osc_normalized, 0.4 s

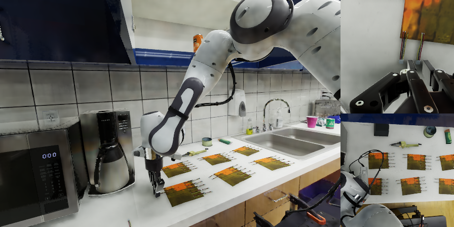R 478 344 15, 0 0 -100, -100 -7 0, 17. Camera -46 487 424, 91 -39 -13, -40 -91 -5

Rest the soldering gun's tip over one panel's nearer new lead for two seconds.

[0.000, 0.001, 0.009, 0.000, 0.000, 0.000, 0.54]
